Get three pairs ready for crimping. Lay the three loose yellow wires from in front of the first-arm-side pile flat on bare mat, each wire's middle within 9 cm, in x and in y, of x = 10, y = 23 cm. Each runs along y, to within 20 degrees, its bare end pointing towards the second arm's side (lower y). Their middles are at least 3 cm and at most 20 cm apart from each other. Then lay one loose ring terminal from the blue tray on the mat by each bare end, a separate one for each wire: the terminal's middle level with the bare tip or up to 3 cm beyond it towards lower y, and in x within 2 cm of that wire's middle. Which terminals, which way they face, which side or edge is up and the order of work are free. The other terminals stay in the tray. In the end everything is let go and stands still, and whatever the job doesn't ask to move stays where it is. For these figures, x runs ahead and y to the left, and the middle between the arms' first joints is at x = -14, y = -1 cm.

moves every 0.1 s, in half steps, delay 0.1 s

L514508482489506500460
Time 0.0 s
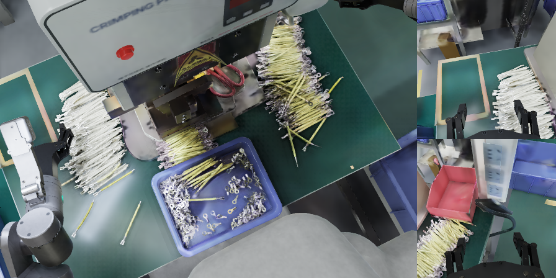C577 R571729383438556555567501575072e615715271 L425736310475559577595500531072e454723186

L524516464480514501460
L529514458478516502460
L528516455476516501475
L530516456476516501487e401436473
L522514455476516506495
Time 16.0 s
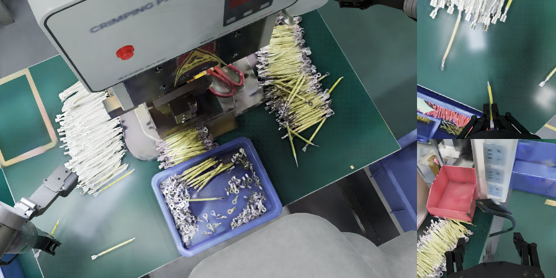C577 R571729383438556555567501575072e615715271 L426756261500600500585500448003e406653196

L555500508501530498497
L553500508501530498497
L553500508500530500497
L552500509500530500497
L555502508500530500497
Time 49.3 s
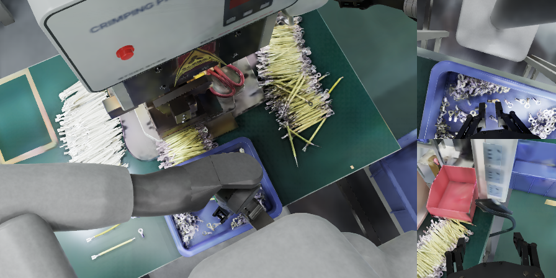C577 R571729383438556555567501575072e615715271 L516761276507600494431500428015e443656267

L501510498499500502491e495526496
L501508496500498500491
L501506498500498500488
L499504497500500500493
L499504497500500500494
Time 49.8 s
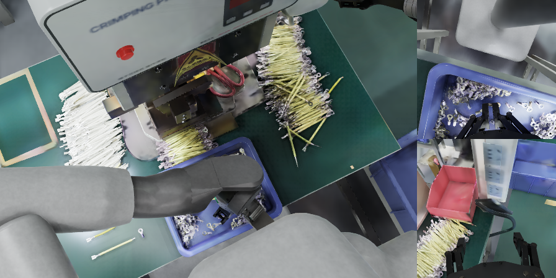C577 R571729383438556555567501575072e615715271 L517763276507600494431501428006e442660267

L499504497498500499494
L500504496
L500492496
L499480497
L499454497
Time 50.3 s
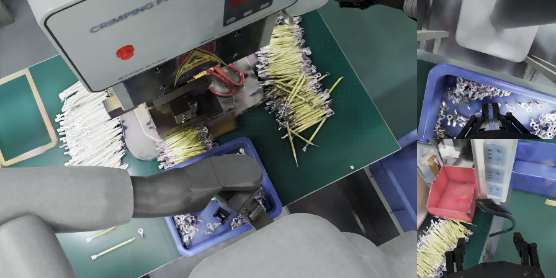C577 R571729383438556555567501575072e615715271 L517762275507600494431500428006e442659266

L499436502
L500456504
L499484504
hold
hold
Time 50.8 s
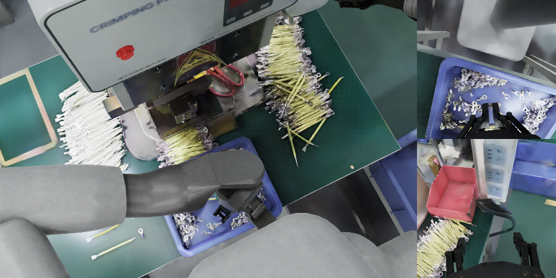C577 R571729383438556555567501575072e615715271 L517753276507600494431500428006e440655265

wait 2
L478500502499490502494
L455500504500480500494
L444500506502476501494
L444500506500478500494
L446500507500478500494
L444502506500476500494
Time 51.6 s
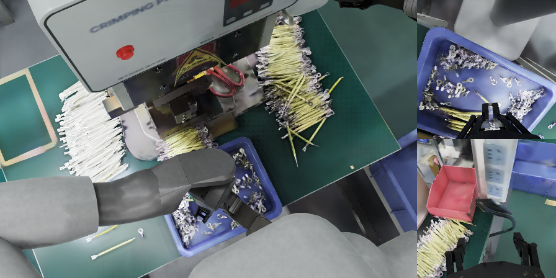C577 R571729383438556555567501575072e615715271 L505753277507600495444500417006e431654259

L445502504500476500494
L444500506500476500494
L444500506500478500494
L444500506500478500494
L446500507500476500494
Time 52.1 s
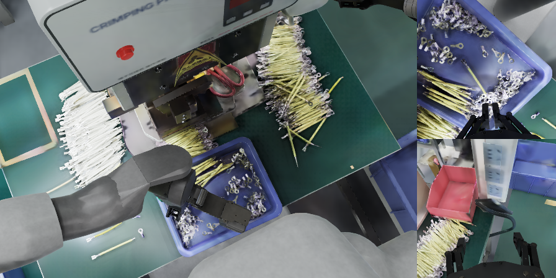C577 R571729383438556555567501575072e615715271 L491753278508600496462500407006e421654249

L446500507500476500494
L444500506500476500494
L443500508502476501494
L443500510502476501494
L443500508500476500494
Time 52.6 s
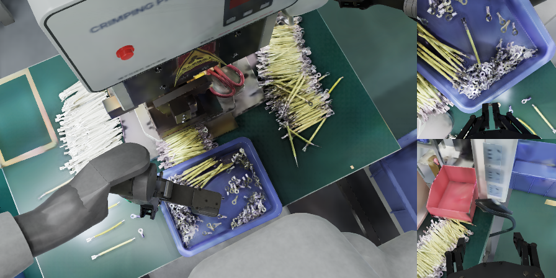C577 R571729383438556555567501575072e615715271 L478753280509600498482500402006e414654238

L443502510500476500494
L443506510500476500494
L452518507500478500494
L466528506500480500494
L477530500500484500494
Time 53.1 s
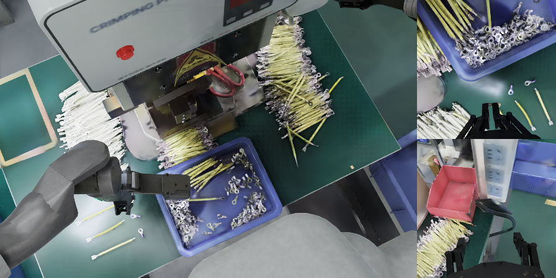C577 R571729383438556555567501575072e615715271 L465755282509600501502500400006e410654229

L485526499500490500494
L493524497
L494522498
L496520499499498502494
L497518501
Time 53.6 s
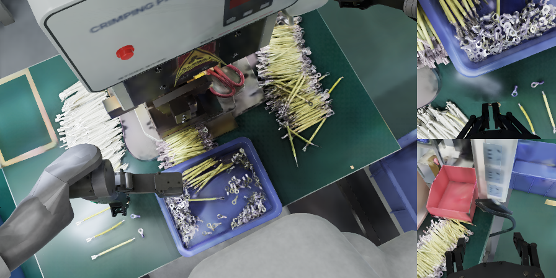C577 R571729383438556555567501575072e615715271 L462760282509600501508500400006e410658228

L498518499498498499494
L498514499e500516496
L498506499500498500514
L500500500500498500508
L500500500500500500506
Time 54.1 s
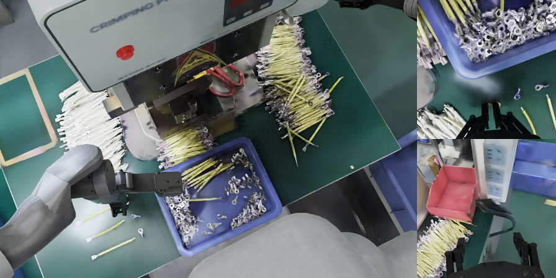C577 R571729383438556555567501575072e615715271 L462763282509600501510500400011e410660228

hold
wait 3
L491476495500496500500
L484452492499492502500
L466446493500482504519
L455454493502476507519
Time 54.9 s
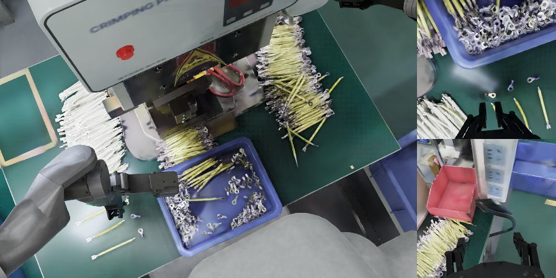C577 R571729383438556555567501575072e615715271 L459758280508600500514499401017e409658225

L449468489500474506533
L457476490500478504522
L462482492500482504513
L480488497501490503500
L484490498501490503521
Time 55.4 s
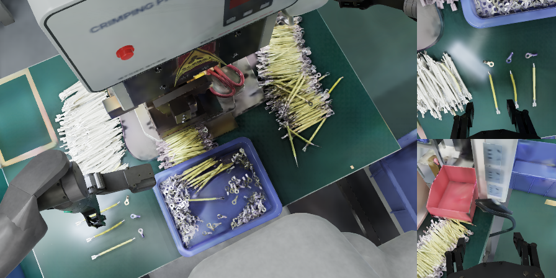C577 R571729383438556555567501575072e615715271 L449752277503600500532499405051e407655217

L482492495501490503521
L479490498501490503514
L483490500501492503500
L485492499501492503500
L485492499501494503500
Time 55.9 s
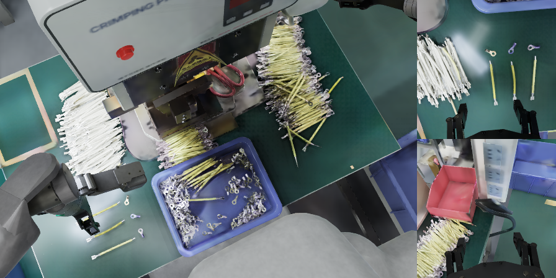C577 R571729383438556555567501575072e615715271 L445750275501600500539499408071e406654214

L485492499501494503500
L487494499501494503500
L493496502
L497496503
L499496504
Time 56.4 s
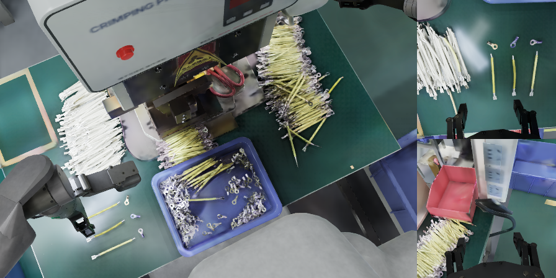C577 R571729383438556555567501575072e615715271 L443749274500600500543500410071e406654212

L499496504
L499498504
L499498504
hold
hold
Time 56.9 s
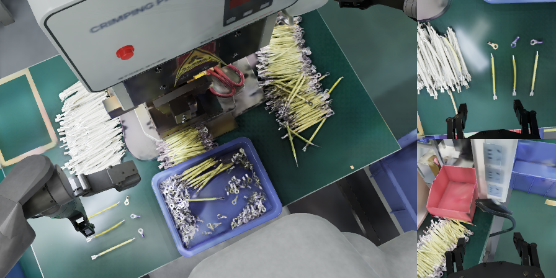C577 R571729383438556555567501575072e615715271 L443749275500600500543500410071e406654212

hold
hold
hold
hold
hold
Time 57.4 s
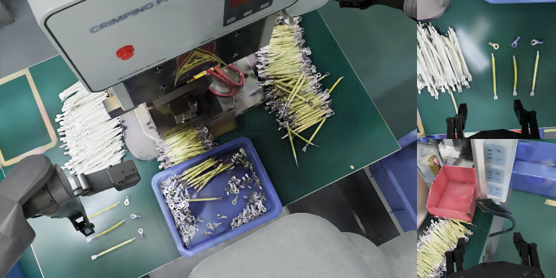C577 R571729383438556555567501575072e615715271 L443749275500600500543500410071e406654212

done
